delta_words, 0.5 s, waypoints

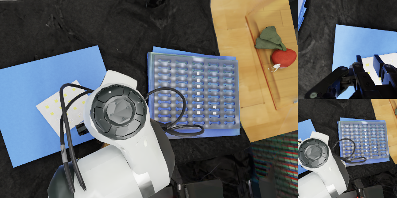R 35 614 -5, -1 100 -1, -88 -1 -47, 21. Camera 720, 26 96 8, 97 -26 0

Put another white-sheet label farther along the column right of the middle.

R left 115 down 41 near 1 tipaway 1 ccw 8 open 1
